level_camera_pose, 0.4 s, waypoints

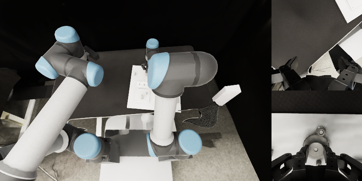R 90 908 658, 0 100 0, 100 0 -10, 31. L -269 637 417, -3 100 -2, 77 1 -64, 85. Camera 949, -2 88 47, 100 2 0
R523727415500600500600500490031 L433659354497600498577501436085

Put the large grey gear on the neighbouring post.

R523727415500600500600500490005
